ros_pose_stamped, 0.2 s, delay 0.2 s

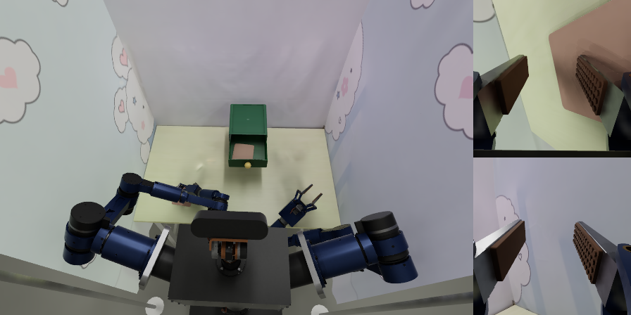R 312 -330 219, 55 -66 51, -65 -72 -23, 46. L 371 293 34, 33 70 -63, -27 -57 -77, 45. Camera -187 -29 1282, 52 3 -85, 4 -100 -1
right_pose: {position: {x: 0.3118, y: -0.3297, z: 0.2190}, orientation: {x: 0.416, y: -0.269, z: 0.829, w: 0.259}}
right_gripper: {position: 0.0458}
left_pose: {position: {x: 0.3707, y: 0.2929, z: 0.0338}, orientation: {x: -0.882, y: 0.196, z: -0.094, w: 0.418}}
left_gripper: {position: 0.0448}

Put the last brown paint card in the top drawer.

right_pose: {position: {x: 0.3119, y: -0.3297, z: 0.2189}, orientation: {x: 0.416, y: -0.269, z: 0.829, w: 0.259}}
right_gripper: {position: 0.0452}
left_pose: {position: {x: 0.3504, y: 0.2922, z: 0.0338}, orientation: {x: -0.886, y: 0.176, z: -0.085, w: 0.420}}
left_gripper: {position: 0.0450}
